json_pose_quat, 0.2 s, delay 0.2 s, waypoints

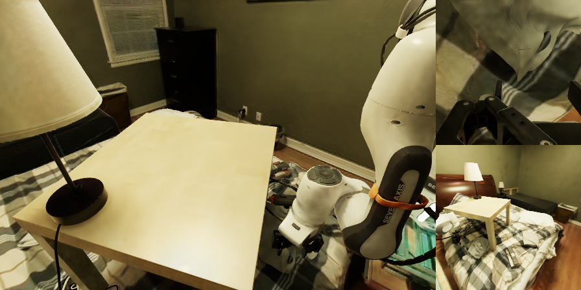R 304 321 140, 6 3 -100, -86 -50 -7, 74. Camera 267 732 818, 49 -66 -57, -82 -57 -4
{"arm": {"position": [0.304, 0.321, 0.140], "rotation": [0.026, -0.867, 0.498, -0.020], "gripper": 0.074}}

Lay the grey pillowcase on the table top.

{"arm": {"position": [0.312, 0.327, 0.105], "rotation": [0.029, -0.850, 0.526, -0.018], "gripper": 0.048}}
